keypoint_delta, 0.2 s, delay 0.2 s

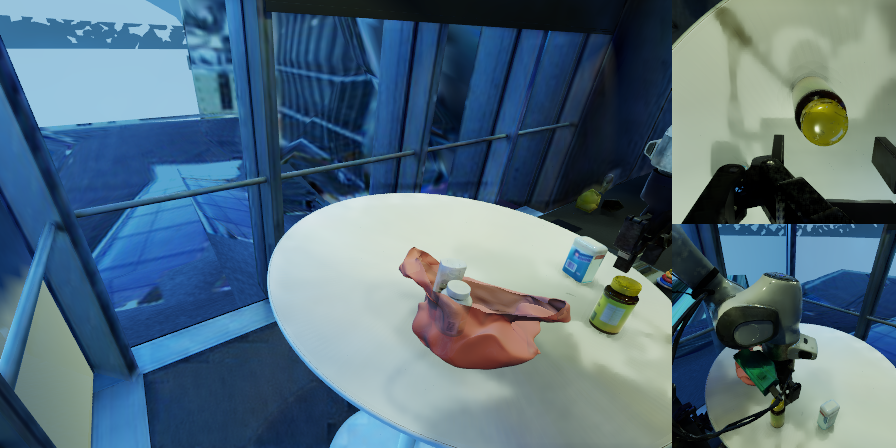R 533 313 472, 0 100 0, -94 0 -35, 68. Camera 458, 1 47 88, 100 -3 0

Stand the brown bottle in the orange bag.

R499543495496500497505500500
